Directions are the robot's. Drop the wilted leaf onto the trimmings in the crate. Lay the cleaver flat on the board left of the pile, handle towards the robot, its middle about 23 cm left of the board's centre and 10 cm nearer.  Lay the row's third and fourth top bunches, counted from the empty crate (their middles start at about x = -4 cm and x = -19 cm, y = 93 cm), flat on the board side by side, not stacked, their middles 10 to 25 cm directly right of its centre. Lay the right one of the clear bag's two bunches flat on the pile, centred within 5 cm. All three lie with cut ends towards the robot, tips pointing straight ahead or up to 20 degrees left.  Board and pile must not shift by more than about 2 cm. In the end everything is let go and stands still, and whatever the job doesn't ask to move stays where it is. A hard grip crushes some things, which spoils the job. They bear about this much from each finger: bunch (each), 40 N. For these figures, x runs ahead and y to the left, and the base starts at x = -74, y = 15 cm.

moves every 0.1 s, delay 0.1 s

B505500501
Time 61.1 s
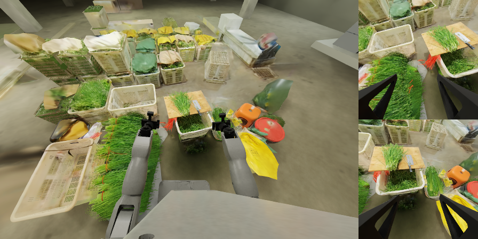C558 R583682359506562578599486504089e578651208 L443681361494562579599514497089e448651210 E500558

R502497501 L500502500 B510500500
R502497502 L500502500 B515501500
R501498501 L500502499 B518501500
R501498501 B519501500
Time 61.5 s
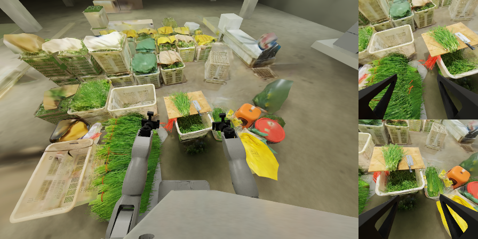C558 R583685355506562578599486503089e577655203 L443684357494562579599514496089e448654205 E500558

R501498501 B520501500
B520501500
B520501500
B520502500
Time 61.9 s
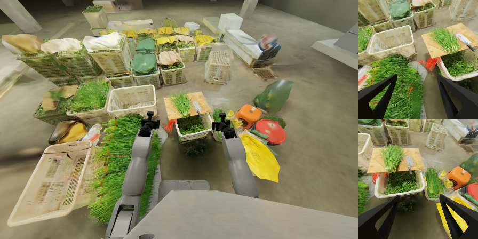C558 R583681361506562578599486504089e579651210 L443680362494562579599514497089e449651211 E500558

B520502500
B519502500
B519502500
B519502500
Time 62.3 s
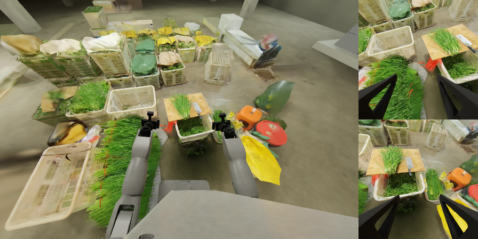C558 R580683364506562578599486504089e575652213 L440682366494562579599514497089e445652214 E500558

B519502500
B520502500
B520502500
B520501500
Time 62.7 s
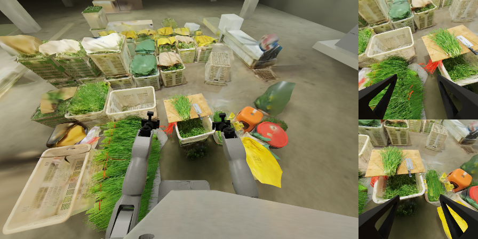C558 R585681360506562578599486504089e580650209 L445680362494562579599514497089e450650211 E500558

B520501500
B520501500
B520502500
B519502500
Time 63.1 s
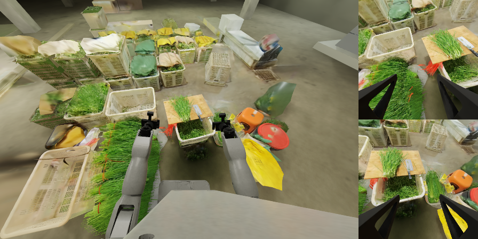C557 R584681362507562578599486503089e577651210 L444680365495562579599514496089e447650213 E500558

B519502500
B519502500
B519502500
B520502500
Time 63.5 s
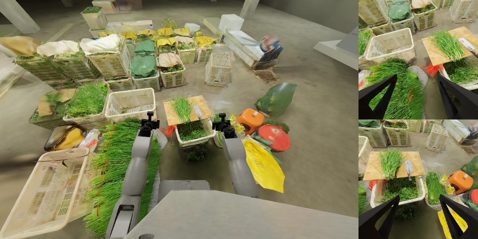C558 R580678361506562578599486504089e575648210 L440677363494562579599514496089e445648212 E500558

B520502500
B520502500
B520502500
B520502500
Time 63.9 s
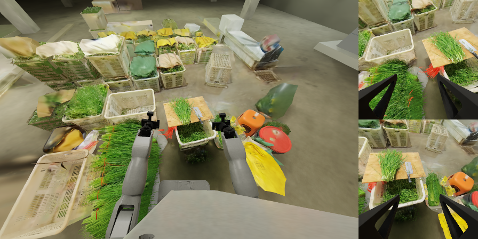C557 R585682361506562578599486503089e579651210 L445681364494562579599514496089e450651212 E500558

B520501500
B519501500
B519501500
B519502500
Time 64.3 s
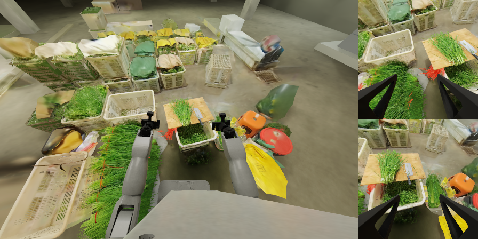C557 R583681362505562578599486505089e579650211 L443680363493562578599514498089e449650212 E500558

B520502500
B520502500
B520502500
B520502500
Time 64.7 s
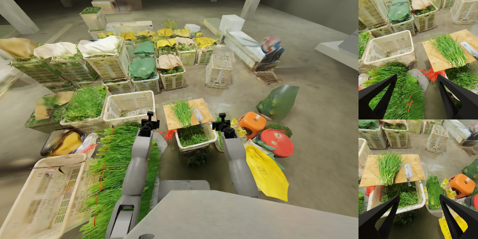C557 R582681364506562578599486504089e577650213 L442680366494562579599514497089e447650214 E500558

B519502500
B519502500
B519502500
B520501500
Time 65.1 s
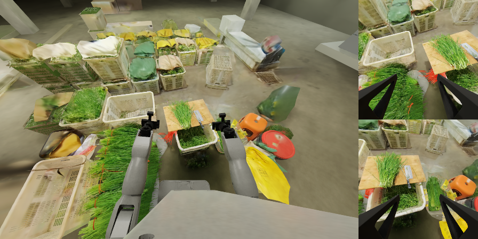C557 R584682362506562578599486504089e579651211 L444681363494562579599514497089e449651212 E500558

B520501500
B520501500
B520502500
B520502500
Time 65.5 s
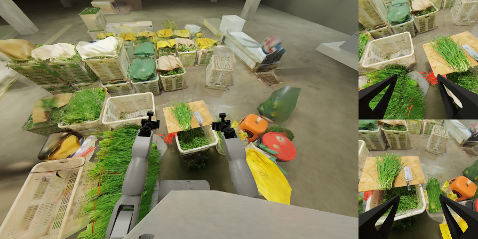C557 R584680365505562578599486505089e581650214 L444679365493562578599514498089e451649214 E500558

B519502500
B519502500
B519502500
B520502500
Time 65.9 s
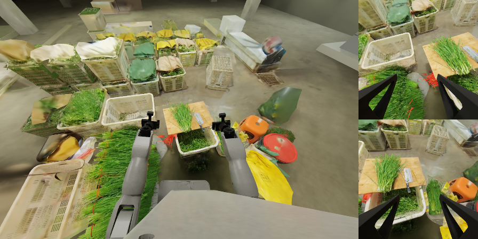C557 R583680362506562578599486503089e578650211 L443679364494562579599514496089e448650213 E500558

B520502500
B520502500
B520501500
B520501500
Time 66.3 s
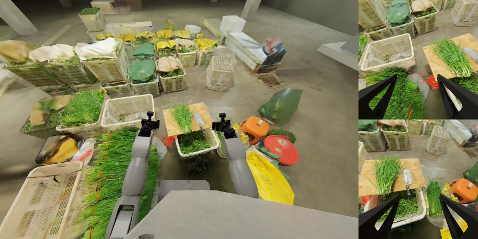C557 R581681363506562578599486504089e577650212 L441680364494562579599514497089e447650213 E500558

B519501500
B519502500
B519502500
B520502500
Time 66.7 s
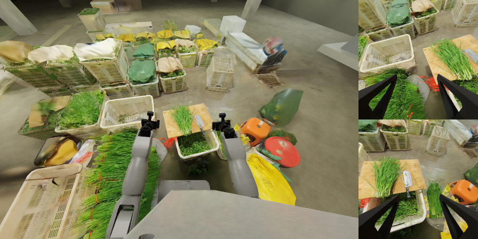C558 R584685361507562578599486503089e578654210 L444684364495562579599514496089e448654212 E500558

B520502500
B520502500
B520502500
B520502500
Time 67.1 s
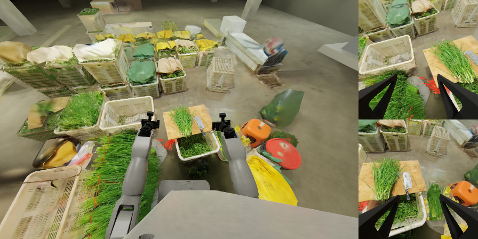C557 R582680360507562578599486503089e575650209 L442679363495562579599514496089e445649211 E500558

B519502500
B519502500
B519501500
B520501500
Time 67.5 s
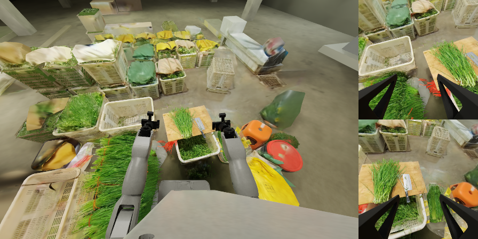C557 R587680363507562578599486503089e581650212 L448679366495562579599514496089e451649215 E500558

B520501500
B520502500
B520502500
B519502500
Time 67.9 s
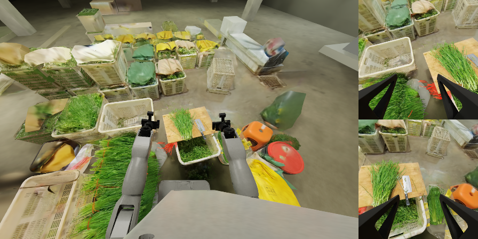C558 R585681360506562578599486503089e579650208 L446680362495562579599514496089e450650211 E500558

B519502500
B519502500
B520502500
B520502500
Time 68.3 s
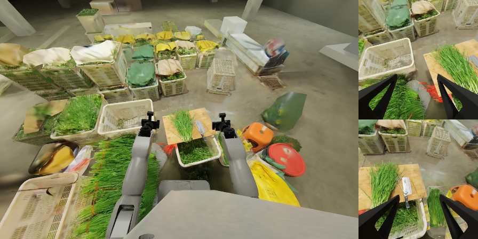C558 R583680360506562578599486504089e578649209 L443679361494562579599514497089e448649210 E500558

B520502500
B520501500
B520501500
B519501500
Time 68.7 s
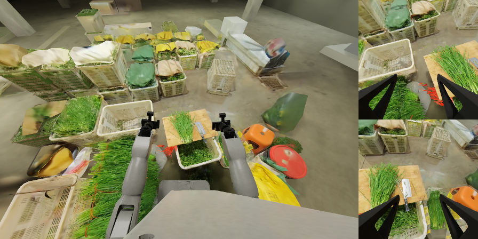C558 R584681359507562578599486503089e578651208 L444680362495562579599514496089e448651210 E500558

B519502500
B519502500
B520502500
B520502500
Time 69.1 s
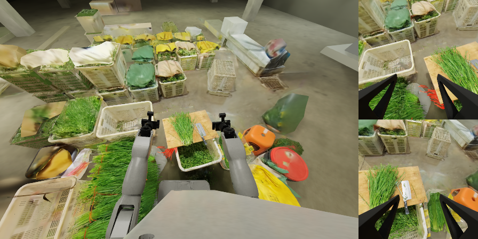C558 R585682360507562578599486503089e580652209 L446681363495562579599514496089e450652212 E500558

B520502500
B520502500
B520502500
B520502500
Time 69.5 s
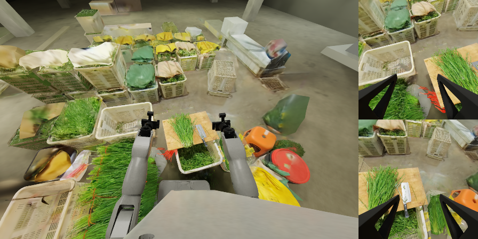C558 R582682364506562578599486504089e578651213 L443681365494562579599514497089e448651214 E500558

B520501500
B519501500
B519501500
B519502500
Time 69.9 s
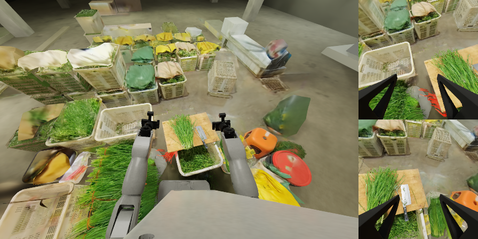C558 R583682360507562578599486502089e576651209 L443681364495562579599514495089e446651213 E500558

B519502500
B520502500
B520502500
B515501500
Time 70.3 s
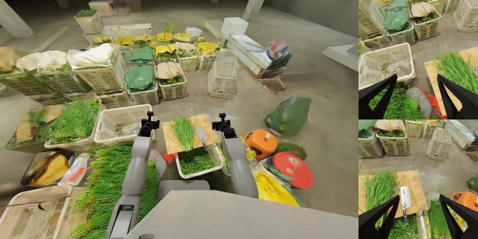C558 R589682360507562578599486502089e582651208 L450681364495562579599514495089e452651212 E500558

B510501500
B505501500
hold
hold
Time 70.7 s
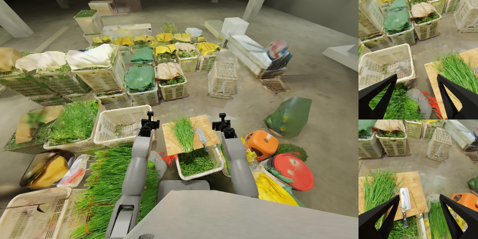C558 R583681360505562578599486505089e580650209 L443680360493562578599514498089e449650208 E500558

hold
R499502499499499500500 L493503496498502500500
R499503499498499501500 L486506492496503500500
R500505498496499501500 L474511486494505501500
R500506499496498501500 L466515482492506501500
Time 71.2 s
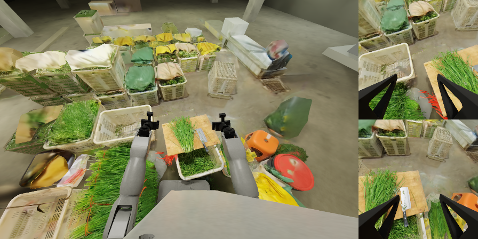C558 R583682359504564577599486506089e581650209 L441681358498564577599513492089e444649207 E500558

R500506499495497501500 L464516480492506502500
R499507499495497501500 L464515481492506502500
R499508498494497501500 L467517480491507502500
R499509498494497502500 L466517480491507502500
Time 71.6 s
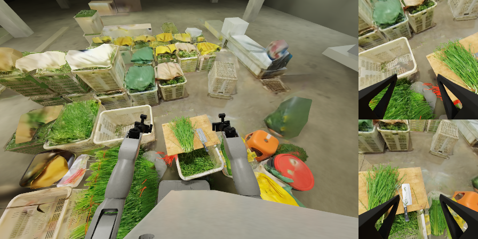C558 R582685358500570572599488511089e583650210 L429687351505572569597512481089e430645205 E500558

R500509498494497502500 L465516480492506502500
R500509498494498501500 L466515480492506502500
R499509498493498502500 L466515480492506502500
R498509499493497502500 L465515481492506503500
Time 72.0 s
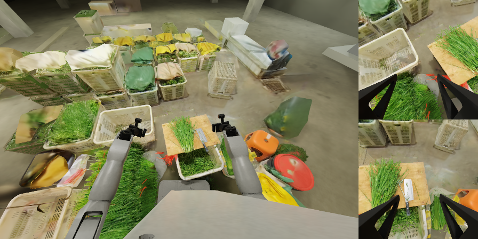C558 R582689356496576565599493515089e586649213 L416693343509579560595511471089e416640203 E500558

R499508499494497502500 L466515482492506503500
R502508499494498502500 L467514482492506502500
R501509498494498502500 L467514481492507502500e465478500
R499509498494497502500 L466515481492507503500e467477501
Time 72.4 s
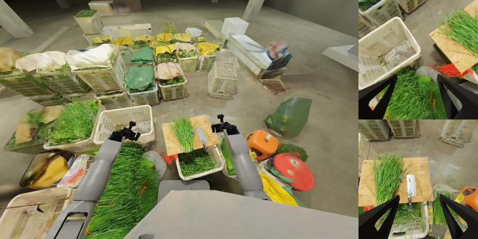C558 R581693355491581558598497519089e591648216 L405698337513585550592509461089e403633202 E500558

R499509498493497502500 L464514481492506503500
R502509498493498502500e575476518 L465513482493505503500
R508510497492498501500e575473521 L467514482493506503500
R512512496490498501500e567472523 L468515481492506503500
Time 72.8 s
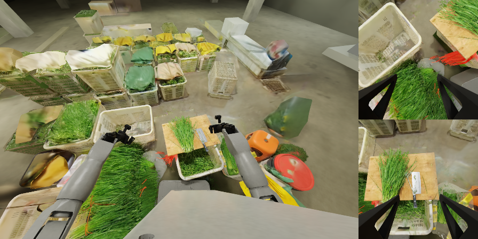C558 R576696354484584552597504523089e603644220 L393704329515590540588506453089e393625203 E500558

R513513496490498501500e557473524 L466514482493506503500
R512512497491498501500e546475523 L465512484494506503500
R511510499492498501500e534479521 L466511486494506504500
R511508501494499500500 L466511486494505504500
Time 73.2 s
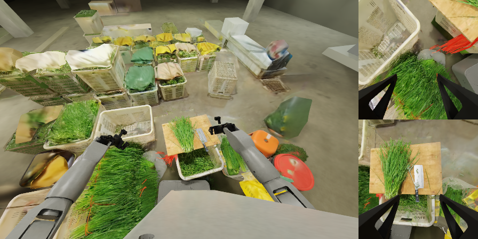C558 R578702351479590539596511526089e619637227 L381711320515595529583504444089e387620205 E500558

R506508501494499501500 L468512486495505503500
R500510499494499502500e516486518 L468513485495505503500
R499511498494498502500 L468514484495505503500
R507508501495499501500 L468513485496505503500
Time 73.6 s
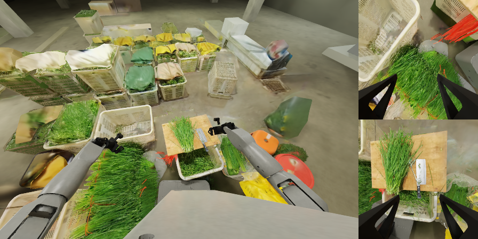C558 R576707349476592530595516527089e624632233 L370718313514597520578502438089e384616207 E500558

R507509502495500501500 L468513486496505503500
R502510499494499501500e511487517 L469514485496505503500
R500512497494499501500e510488517 L470514486497505503500
R502509501496499501500 L471514486497504502500
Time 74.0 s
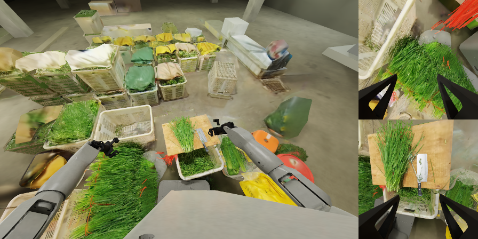C558 R575712346473594521594521527089e627629238 L359724306512598514573501432089e382615210 E500558

R506508503497500501495 L471515484497504502500
R503510500497500500495 L470516485497504503500
R499513497496499500500e507489515 L472516485498504502500
R498514496496499500500e508487517 L473516486498504502500
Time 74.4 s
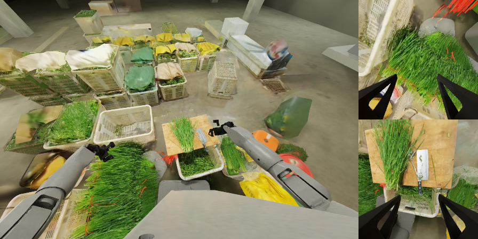C558 R577717346473595516594522526084e628627242 L346731299509599509569501427089e383615214 E500558

R501509501497500500500 L474517486498504502500
R507505508 L477519485498504501500
R503509503499500499495e503492512 L478519487499504501500
R499513497498499499495e503492513 L476519487499504502500
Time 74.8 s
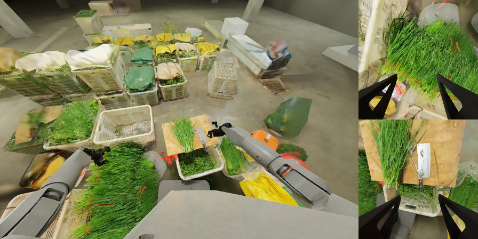C558 R577722345474596513594523526082e628625246 L336738291507600505563500423089e386618222 E500558

R500511498498499499495 L476518488500504502500
R502507504 L482514494
R501504504 L490509499500501500500
R500502501e505491510 L496505503
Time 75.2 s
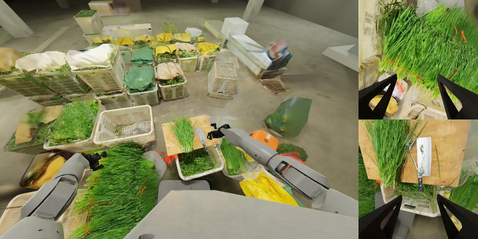C558 R577725344474596511594523525078e629624249 L326745283505600503560500420089e392620234 E500558

R497506498500499499500e510498509 L490509499500502500500
R500506502 L484514493501504502500
R505504507 L486515494500503501500
R503511501500500498495 L481519485498503501500
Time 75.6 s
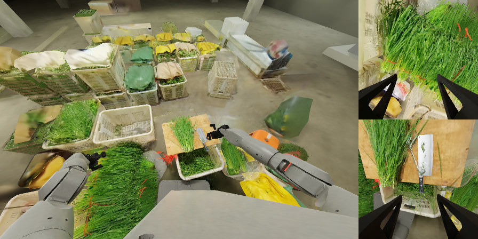C558 R578727342475596512594522525078e632625249 L326748287505600505555502417089e396624243 E500558

R499516496499500498495e513515506 L475519479498503503500
R498513497e515511508 L480516485498502501500
R499510501501499498500 L479519483498503500500
R504508508504499497500 L477520483500504503500
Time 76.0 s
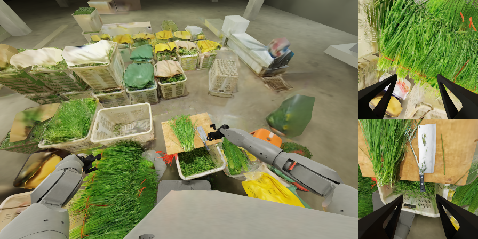C558 R580722337477597509595520525073e640620248 L322743280503600503552501415089e396621239 E500558

R502509504 L482517487499503501500
R499514496501499499495e513513506 L481519484497503500500
R499517495501500498495e514512508 L477520483499504503500
R502510501 L481517489499502501500
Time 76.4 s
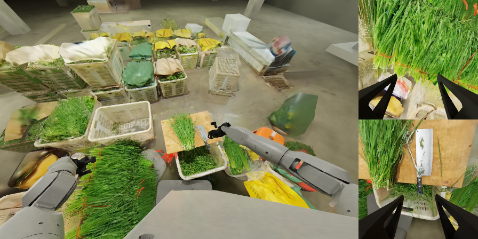C557 R572716338480597509595517526068e636614252 L307737281501600503547502412089e386617243 E500558

R502506508503500498500 L480519485498502500500
R500510504502499497500 L477520483499504503500
R499512499e511514507 L482517487498503501500
R497514496500500499495e512511509 L482518483498503501500
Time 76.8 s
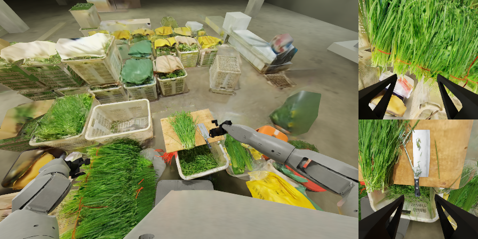C557 R575714340483598513596513527068e642615254 L303739274499600500544501410089e385621240 E500558

R500508501501500499495 L485514492500502500500
R503504510504500498500 L481516486499502502500
R502504506 L487513490499502501500
R499512498501499499500e508510506 L484516487499503502500
